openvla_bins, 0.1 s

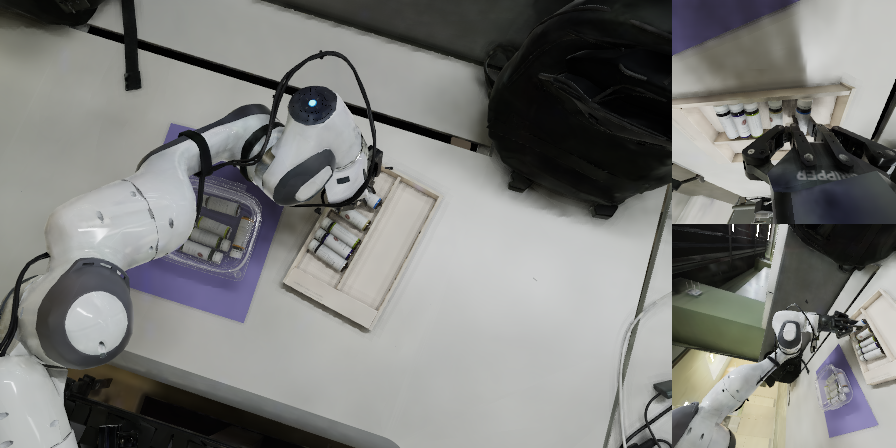R 54 -54 1340, 25 34 91, 58 -80 14, 22. Camera 1334, -1 -19 -98

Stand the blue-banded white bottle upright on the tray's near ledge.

128 127 121 128 128 128 1
